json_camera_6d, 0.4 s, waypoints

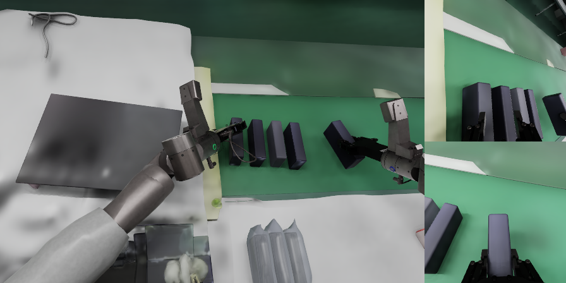R 393 -2 788, -29 -26 92, 95 -20 24, 34. L 64 -40 751, 49 -28 82, 79 -26 -56, 42. Camera 682, 13 -51 -85
{"right": {"position": [0.393, -0.002, 0.788], "rotation": [-0.121, -0.944, -0.308, 0.951, -0.199, 0.238], "gripper": 0.034}, "left": {"position": [0.064, -0.040, 0.751], "rotation": [-0.367, -0.926, -0.093, 0.788, -0.257, -0.559], "gripper": 0.042}}

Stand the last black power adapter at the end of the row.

{"right": {"position": [0.329, -0.033, 0.767], "rotation": [0.098, -0.952, -0.289, 0.992, 0.069, 0.109], "gripper": 0.000}, "left": {"position": [0.064, -0.040, 0.751], "rotation": [-0.366, -0.926, -0.091, 0.788, -0.256, -0.560], "gripper": 0.042}}
